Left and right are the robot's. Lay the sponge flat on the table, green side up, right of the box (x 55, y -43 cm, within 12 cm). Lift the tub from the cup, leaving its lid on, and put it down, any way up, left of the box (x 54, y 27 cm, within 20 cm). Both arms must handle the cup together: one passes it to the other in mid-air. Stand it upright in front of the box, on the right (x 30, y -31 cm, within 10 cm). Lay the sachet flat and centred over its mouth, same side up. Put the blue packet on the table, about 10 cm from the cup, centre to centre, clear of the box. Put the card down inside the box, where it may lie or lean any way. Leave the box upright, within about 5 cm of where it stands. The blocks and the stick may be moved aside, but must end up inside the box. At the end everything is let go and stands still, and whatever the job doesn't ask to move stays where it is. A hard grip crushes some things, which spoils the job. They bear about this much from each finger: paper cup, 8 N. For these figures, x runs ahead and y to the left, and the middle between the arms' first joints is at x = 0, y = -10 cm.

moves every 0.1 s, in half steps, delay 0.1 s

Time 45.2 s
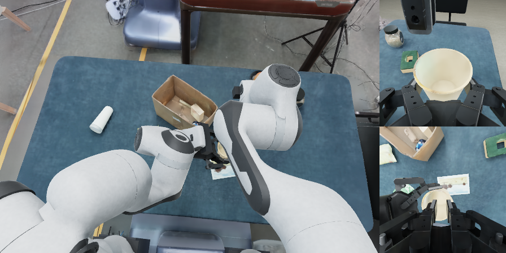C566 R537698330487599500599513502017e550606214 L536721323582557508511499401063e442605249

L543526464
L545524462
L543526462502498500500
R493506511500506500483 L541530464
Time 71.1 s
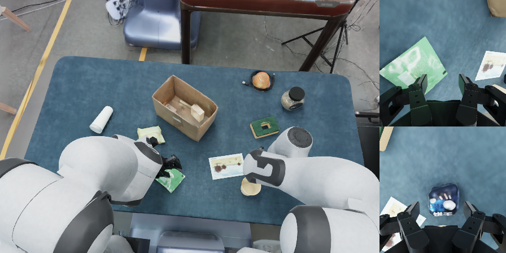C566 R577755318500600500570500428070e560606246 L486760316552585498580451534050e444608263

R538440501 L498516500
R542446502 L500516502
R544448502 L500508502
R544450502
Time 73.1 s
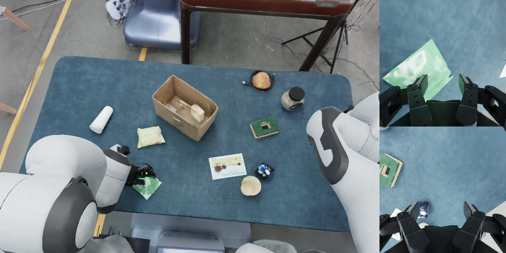C566 R612714322499600500570501428070e557604227 L460764309553585498580451534050e435607261

L442500477
L442498477
L448498478
L448498476
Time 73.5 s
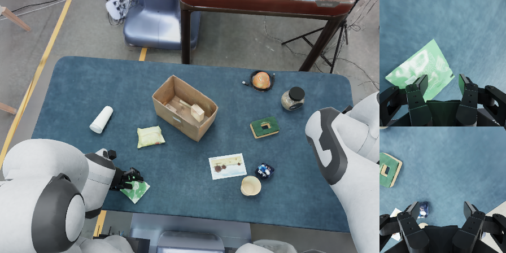C566 R612714322499600500570500428070e557604227 L447764304553585498580451534050e431606259

L446498475
L450500476
L449498472
L449498470
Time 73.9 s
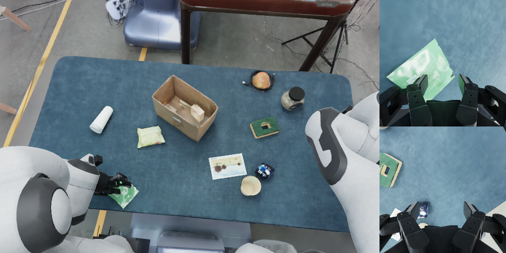C566 R612714322499600500570500428070e557604227 L437764300553585499580451534050e426606256

L451500472
L451498472
L451500472
L454500474
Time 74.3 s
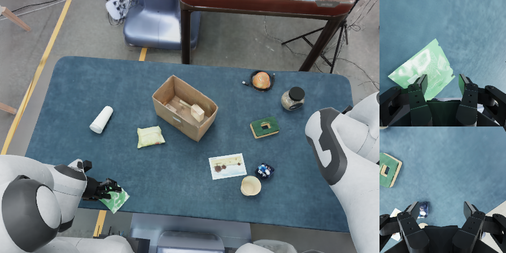C566 R612714322500600500570500428070e557604227 L427764295553585498580451534050e423606253

L455500472
L456500474
L466500481
L487498491
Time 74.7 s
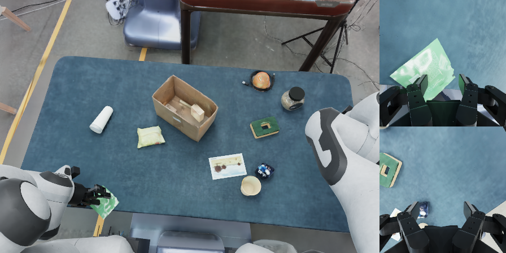C566 R612714322500600500570500428070e556604227 L418764289553585499580451534050e420606251

L500482500500502500480
L494462497500502500480
L485466485507496489483
L484486473514492477493
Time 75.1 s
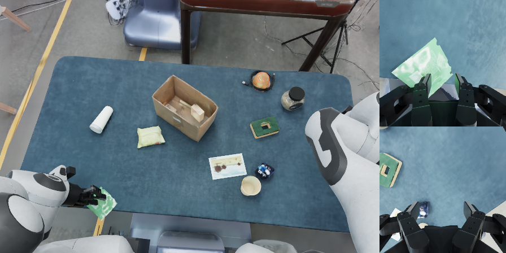C566 R612714322500600500570500428070e556604227 L416759289554584499579449533033e419605245

L479510462518494470500
L475512466517494468500
L473506468519492466500
L473508464519492468500
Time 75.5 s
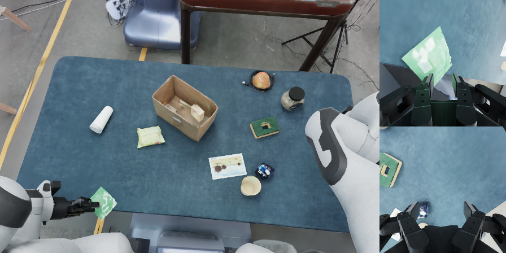C566 R612714322500600500570500428070e556604227 L412760281570570513565430530030e413608253

L473508464519492468500
L475508466519492468500
L475508466519494466500
L475510468519494468500
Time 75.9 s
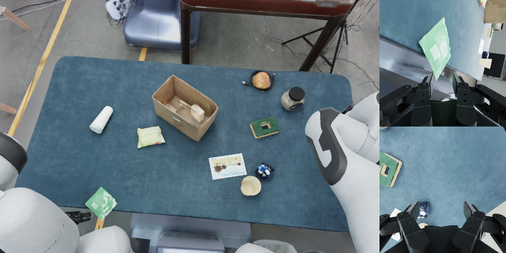C566 R612714322500600500570500428070e556604227 L408761273583549526545413522030e399620275

L476512474519492468500
L480514478516494471500
L487510485510498479500
L492510495509498483500
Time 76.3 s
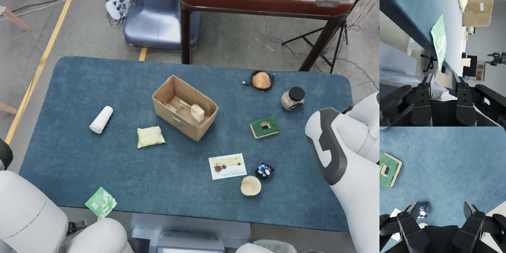C566 R612714322500600500570500428070e556604227 L404764268590527535524404513030e380638282

L494508499509496483500
L495514492511496483500
L491516491509498485500
L494508497507498485500
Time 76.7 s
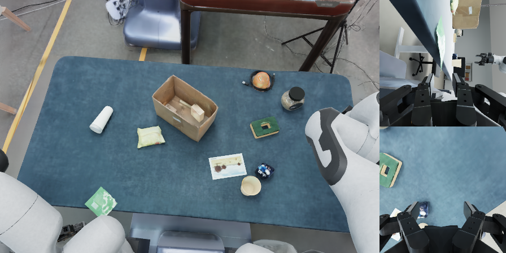C566 R612714322500600500570500428070e556604227 L403766267591514540513401507030e372649281

L494508499509498485500
L496510496507498487500
L496508496503500492500
hold
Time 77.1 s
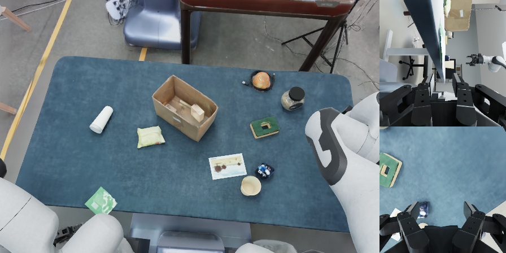C566 R612714322500600500570500428070e556604227 L402768266591504542503400502030e366657279

L500496500
L500496500
hold
hold
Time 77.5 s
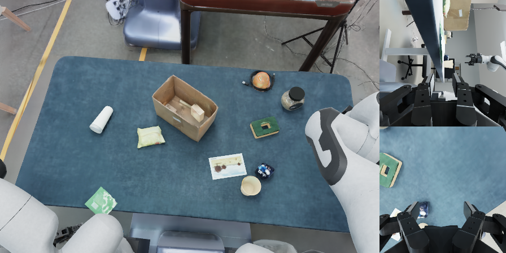C566 R612714322500600500570500428070e556604227 L401768266591503542503400501030e366657279

hold
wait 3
L523502508
L548502518
L563504527
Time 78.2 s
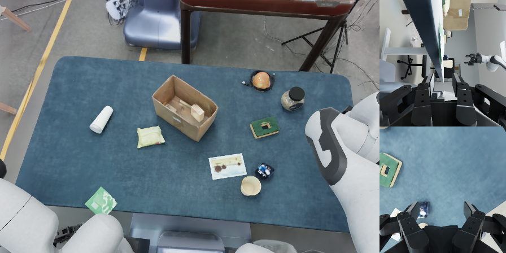C566 R612714322500600500570500428070e556604227 L404768267591503541502400502030e366657279

L561504527
L546502522
L542502520
L540502519
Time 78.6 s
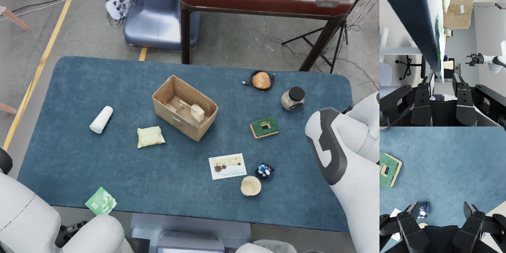C566 R612714322500600500570500428070e556604227 L415768272591503541502400502030e370655283

L540504521
L525504514500500502470
L508502505500500502470
L496500500500498502473
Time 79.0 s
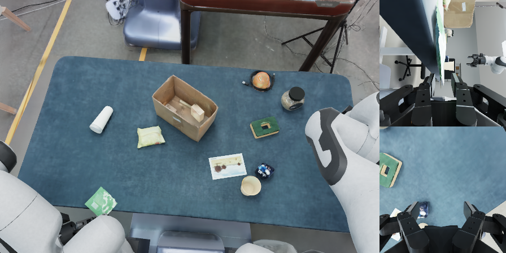C566 R612714322500600500570500428070e556604227 L422769275591503541503400502022e372654285

L496500500500498500482
L500500500500500500491
hold
hold
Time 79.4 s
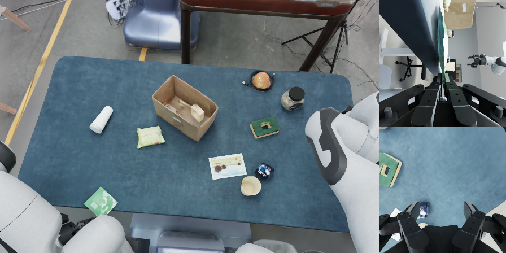C566 R612714322500600500570500428070e556604227 L421769274591504541503400502003e372653285

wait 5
L502472500
L504444498
L504424496
L504428496
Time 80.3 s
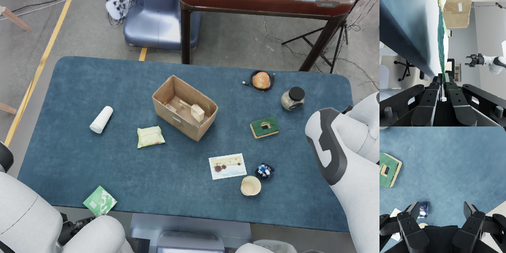C566 R612714322500600500570500428070e556604227 L422762274591504541503400502003e374647283

L504462498
L502488500
L502504498
hold
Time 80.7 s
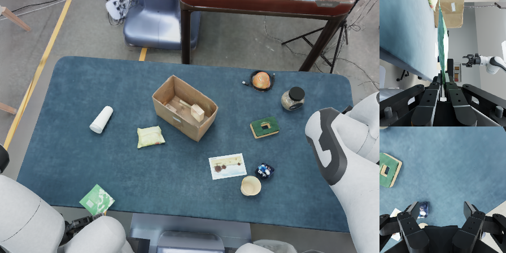C566 R612714322500600500570500428070e556604227 L422755274591504541503400502003e378639280

hold
hold
L511478507
L519458512500502500497
L534454525500518500497
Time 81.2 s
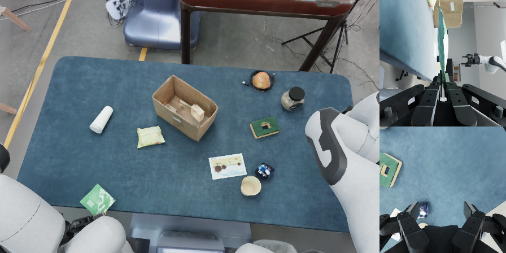C566 R612714322500600500570500428070e556604227 L423753275591503541503400501003e380637281

L543466532500534502497
L550480542498540502497
L554480546498536500497
L532486527500518500497
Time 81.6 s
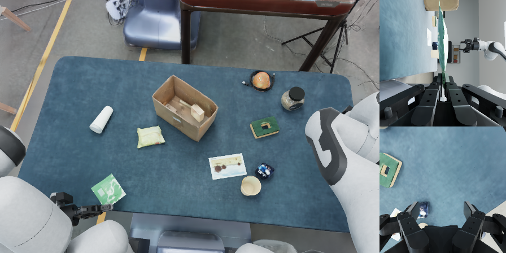C566 R612714322500600500570500428070e556604227 L432746282598503519503400501003e393628283

L532486523500520502497
L540484527498526502497
L541484529500524502497
L545490528500522502497
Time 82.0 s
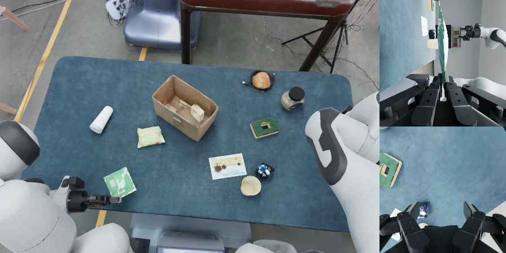C566 R612714322500600500570500428070e556604227 L441742288600504501504400500003e401624284

L546492516498524500497
L546490516500524500497
L554492521500518502497
L555494511498508502497
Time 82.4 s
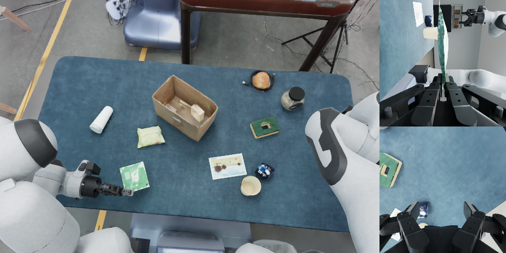C566 R612714322500600500570500428070e556604227 L450740292599504485504400499003e409622286

L561492509500508502497
L569494510500506502497
L569498508
L570498502
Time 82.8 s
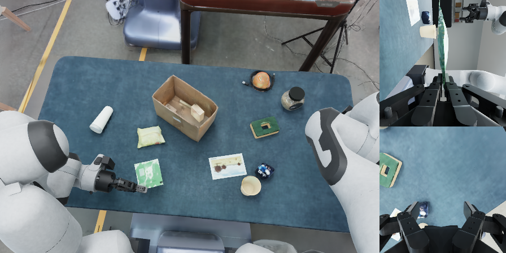C566 R612714322500600500570500428070e556604227 L463739294598504480504400499003e415620286

L542498502
L542498502
L552500500
L578500493
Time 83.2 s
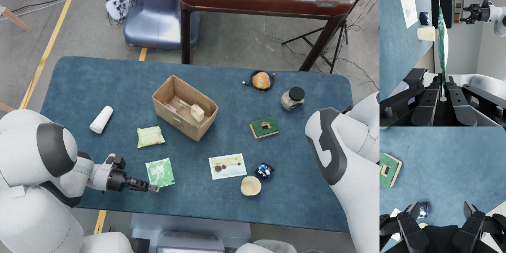C566 R612714322500600500570500428070e556604227 L474738295598504480504400499003e420619285

L552502496
L542502500
L548500500
L576500493
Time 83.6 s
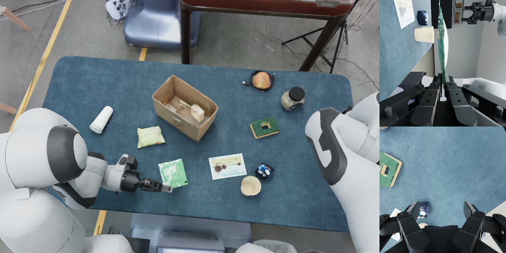C566 R612714322500600500570500428070e556604227 L485738294598504480504400500003e425618285

L552502496
L542502500
L548500500
L576500493
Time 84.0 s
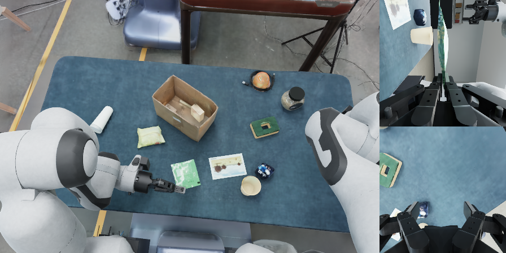C566 R612714322500600500570500428070e556604227 L497738294598504480504400500003e430618286

L552504494
L542502500
L548502502
L576502495
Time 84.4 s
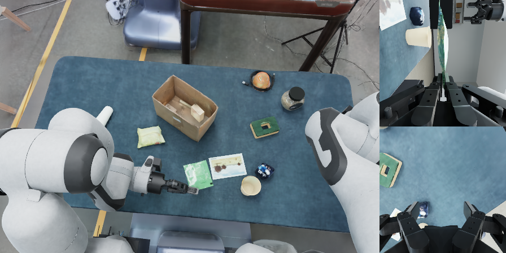C566 R612714322500600500570500428070e556604227 L508738293598504480504400499003e435618286

L552506496
L542502500
L548502502
L576502493
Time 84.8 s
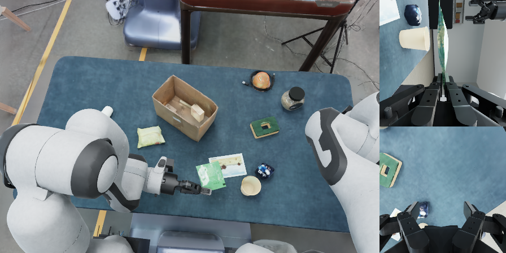C566 R612714322500600500570500428070e556604227 L520738292598504480504400499003e440619286

L552504496
L542506500
L548506502
L576508493
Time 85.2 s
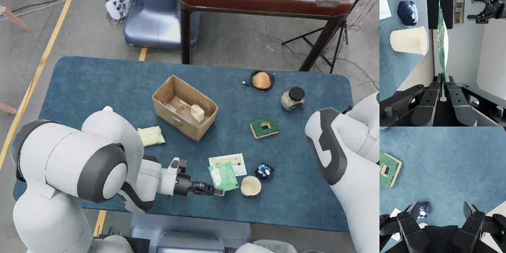C566 R612714322500600500570500428070e556604227 L531739291598504480504400499003e445620286

L552508494
L540512497
L538516499
L555518491
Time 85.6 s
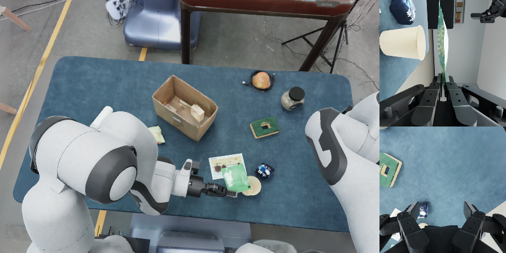C566 R612714322500600500570500428070e556604227 L542740290598504480504400500003e450622288

L547514492
L522506500
L516508501
L518510498
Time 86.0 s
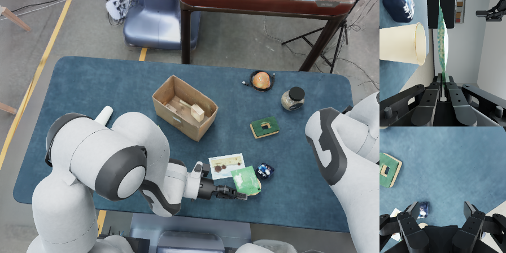C566 R612714322500600500570500428070e556604227 L550743288598504480504400500003e454626291

L522510496
L518508496
L512506499
L512506499
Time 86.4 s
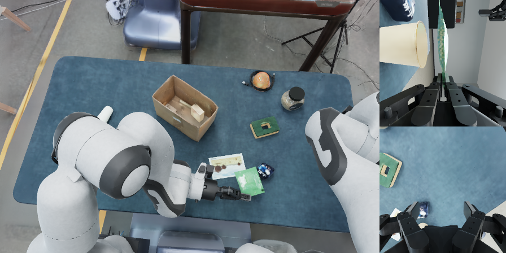C566 R612714322500600500570500428070e556604227 L554744288598504480504400500003e456627292

L514506499
L514506499
L508506499
hold
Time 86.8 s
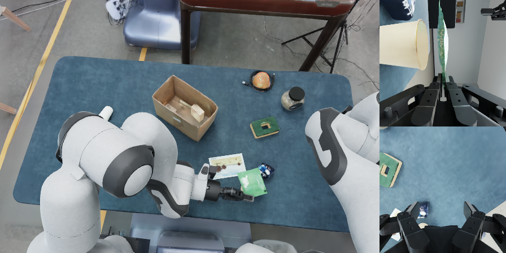C566 R612714322500600500570500428070e556604227 L556745287598504480504400500003e457629293

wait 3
L500506498
L500512496
L502518496
L504516498
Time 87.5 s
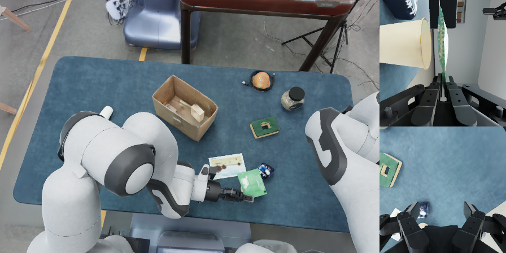C566 R612714322500600500570500428070e556604227 L556747287598505480505400499003e458630294

L502510500
L502510498
L502512498
L502512496
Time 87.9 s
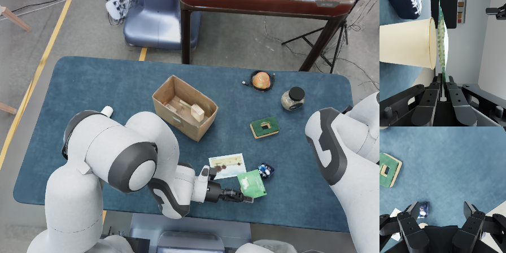C566 R612714322500600500570500428070e556604227 L557749286598505480505400499003e459632296

L500506498500500500527
L500500500500500500527
L500500500500500500524
L500500500500500500516
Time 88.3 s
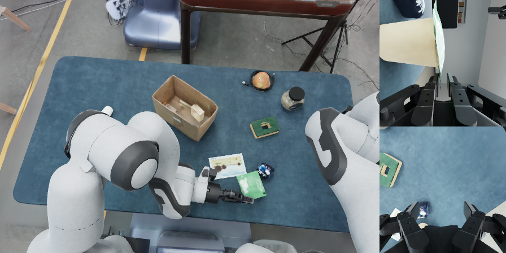C566 R612714322500600500570500428070e556604227 L557750286598505480505400499018e459633297

L500498500500500500508
hold
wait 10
L474500504
L449498508
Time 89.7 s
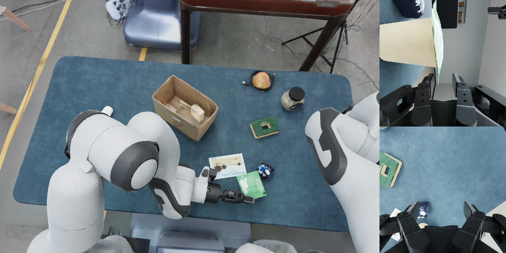C566 R612714322500600500570500428070e556604227 L556750286598505480505400499030e459633296

L425496510
L425494510
L452496506
L459496518500502500520
